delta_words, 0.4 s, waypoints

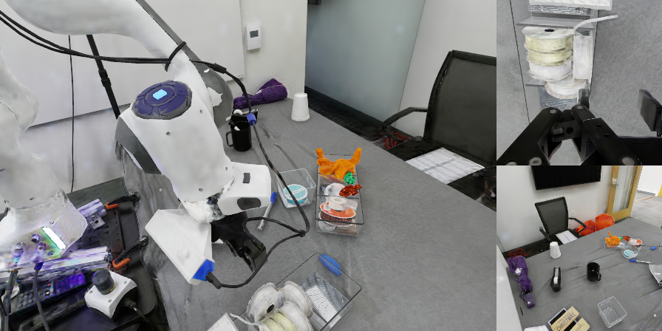R -37 448 345, 20 97 10, -64 5 77, 49. Camera 635, -4 57 82, 100 7 0

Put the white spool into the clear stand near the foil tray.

R right 2 down 37 near 26 tipnear 1 cw 2 tipright 2
